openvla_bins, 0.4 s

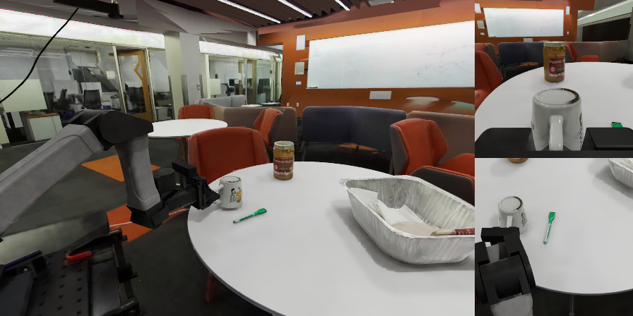R -74 129 797, 72 -22 66, 70 21 -69, 12. Camera 419, -3 -95 -31

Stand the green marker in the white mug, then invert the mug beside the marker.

126 128 129 128 128 127 0
